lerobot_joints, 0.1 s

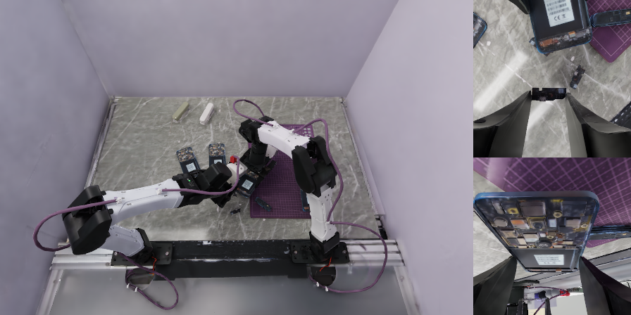R joints 32 121 93 -73 -8 68, 264 -71 56, -23 3 -97, -58 -80 11, 72. L joints -59 80 49 -20 -6 -8, 190 22 100, 42 -49 -77, -75 -67 2, 41. Camera -181 10 954, 52 -3 -85, -1 -100 3
{"right_j1.pos": 32.2, "right_j2.pos": 121.0, "right_j3.pos": 92.7, "right_j4.pos": -73.0, "right_j5.pos": -8.5, "right_j6.pos": 68.5, "right_grip.pos": 83, "left_j1.pos": -58.9, "left_j2.pos": 80.2, "left_j3.pos": 49.1, "left_j4.pos": -20.5, "left_j5.pos": -6.0, "left_j6.pos": -8.3, "left_grip.pos": 47}

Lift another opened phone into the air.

{"right_j1.pos": 32.7, "right_j2.pos": 117.8, "right_j3.pos": 90.7, "right_j4.pos": -67.2, "right_j5.pos": -8.2, "right_j6.pos": 77.4, "right_grip.pos": 36, "left_j1.pos": -59.8, "left_j2.pos": 87.8, "left_j3.pos": 56.5, "left_j4.pos": -18.5, "left_j5.pos": -11.6, "left_j6.pos": -12.3, "left_grip.pos": 42}
